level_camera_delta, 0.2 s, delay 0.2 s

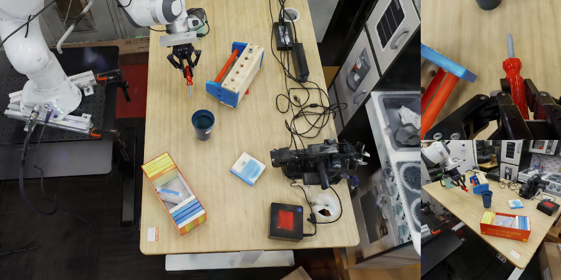R -84 1135 860, 17 83 -53, -98 19 -2, 24. Camera 1244, 0 89 45, 100 0 0

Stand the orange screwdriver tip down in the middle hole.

R530423502550534478476
